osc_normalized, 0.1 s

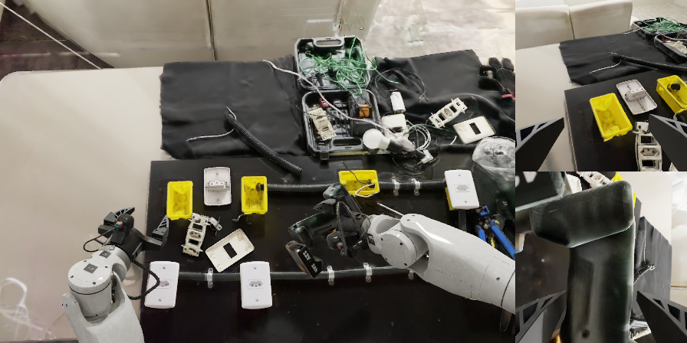R 444 -128 190, 44 56 -70, 73 23 64, 64. L 470 291 198, 79 -27 -55, -31 -95 1, 90. Camera 67 57 1244, 44 -3 -90, -5 -100 1

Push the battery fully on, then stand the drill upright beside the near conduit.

[-0.060, -0.003, 0.004, 0.026, -0.091, 0.077, 0.48, 0.000, 0.000, 0.000, 0.000, 0.000, 0.000, -1.00]
